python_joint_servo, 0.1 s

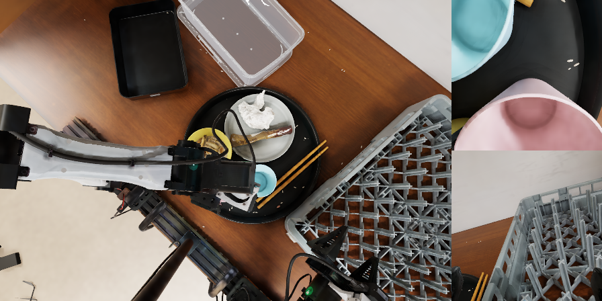R joints 0 0 1 -6 1 18, 244 -247 185, 100 1 -9, -2 -96 -30, 93. L joints -51 81 45 -41 3 18, 156 32 72, 9 -22 -97, -94 -35 -1, 75. Camera 149 6 769, 11 11 -99, 67 -74 -1
right.servo_j([0.002, 0.000, 0.010, -0.108, 0.010, 0.307])
right.gripper.move(0.093)
left.servo_j([-0.888, 1.412, 0.783, -0.707, 0.049, 0.307])
left.gripper.move(0.075)

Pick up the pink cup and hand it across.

left.servo_j([-0.921, 1.340, 1.014, -0.963, 0.051, 0.272])
left.gripper.move(0.069)
